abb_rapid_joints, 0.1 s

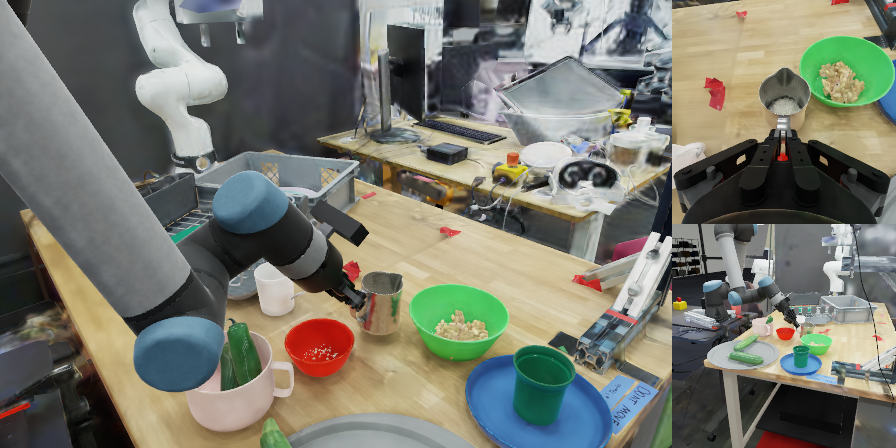R joints -210 -63 133 -190 -69 -22, 572 -76 98, 60 7 -80, -1 -100 -10, 5. Camera 180 -547 521, 55 72 -42, 77 -63 -5
MoveAbsJ [-210.5,-63.4,133.0,-190.4,-68.6,-22.2], vmax, fine, tool0;
g_MoveTo 5.2;

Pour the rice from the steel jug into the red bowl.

MoveAbsJ [-209.0,-67.7,128.1,-174.3,-69.6,-6.9], vmax, fine, tool0;
g_MoveTo 0.3;
